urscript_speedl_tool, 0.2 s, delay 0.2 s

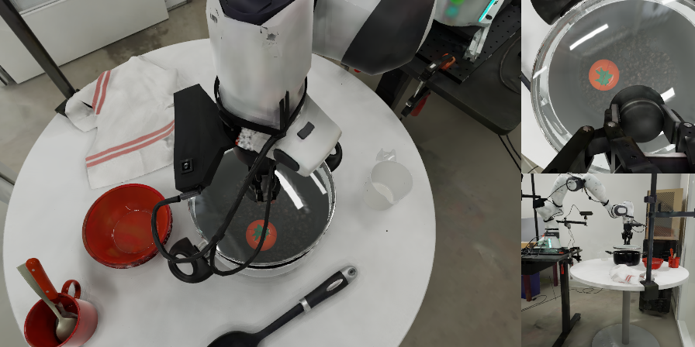R 2 479 230, 0 100 0, -11 0 99, 46. Camera 663, 0 89 46, 100 0 0

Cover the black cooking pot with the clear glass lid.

speedl(in_tool([0.000, 0.002, 0.020, 0.00, 0.00, 0.00]), a=5)
rq_move(240)
